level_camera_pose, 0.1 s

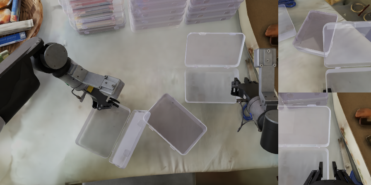R 292 824 227, 1 79 62, 100 0 -1, 21. L -68 869 172, 55 79 -27, -43 -1 -90, 2. Camera 889, 0 97 23, 100 0 0
R573706307501579562600500499021 L483717293555579473457499410002

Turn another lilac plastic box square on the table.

R573706307501579562600500499022 L483717293555579473457499410000
